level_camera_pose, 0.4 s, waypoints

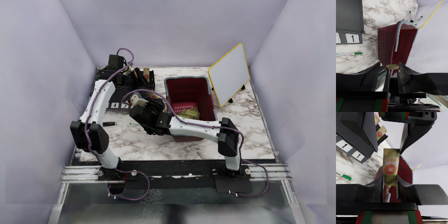R -52 708 468, -6 28 96, 61 -75 25, 32. L -107 686 528, 64 66 39, 65 -73 18, 60. Camera 957, 0 87 50, 100 0 0
R487677367494528596561425525032 L473672382564566539565427518060

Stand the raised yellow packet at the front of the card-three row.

R487678368497527596561424524027 L474671379565567537565426520061
